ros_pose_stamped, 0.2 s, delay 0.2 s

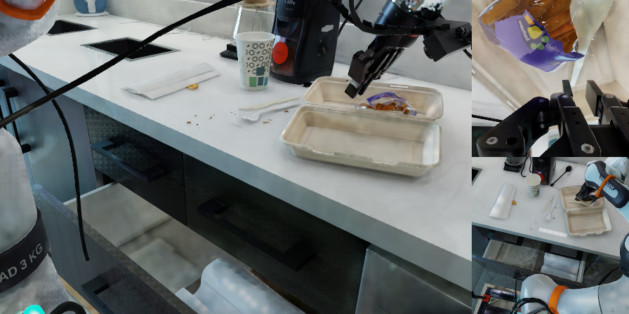R 636 -39 59, 3 45 -90, -100 6 0, 23. Camera -73 -385 309, 66 60 -46, 67 -74 0
pose: {position: {x: 0.6364, y: -0.0386, z: 0.0588}, orientation: {x: -0.666, y: 0.709, z: 0.158, w: 0.166}}
gripper: {position: 0.0226}

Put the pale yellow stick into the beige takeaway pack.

pose: {position: {x: 0.6237, y: -0.0210, z: 0.0880}, orientation: {x: -0.569, y: 0.789, z: 0.131, w: 0.190}}
gripper: {position: 0.0235}
